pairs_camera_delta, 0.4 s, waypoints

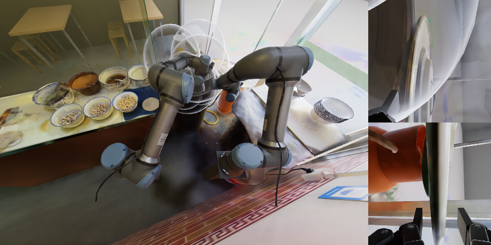R 529 -350 1091, 54 -52 66, 30 -62 -73, 39. L 245 -480 1032, 46 -58 67, 27 -62 -73, 88. Camera 747, 2 -50 -86

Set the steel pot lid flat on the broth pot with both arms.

R: position x=+3 y=-2 z=+3 rotation rx=+0.2 ry=+0.0 rz=+0.0 grip=-39 | L: position x=+0 y=+0 z=+0
